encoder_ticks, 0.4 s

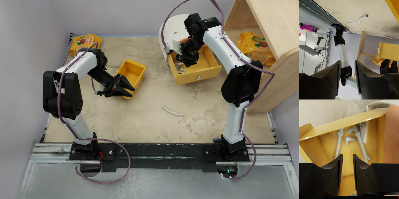R joints 21 118 116 -75 -16 -69, 401 -135 164, 10 33 -94, 99 1 11, 23. L joints -6 101 73 -81 46 -77, 233 130 166, -31 -69 -65, 95 -26 -18, 33. Camera -168 31 879, 46 1 -89, 1 -100 -1
2288,3388,3364,1200,1869,1262,23,1979,3193,2874,1122,2574,1173,33

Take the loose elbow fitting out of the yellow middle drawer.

2284,3413,3354,1211,1853,1250,22,1979,3193,2874,1122,2574,1173,33
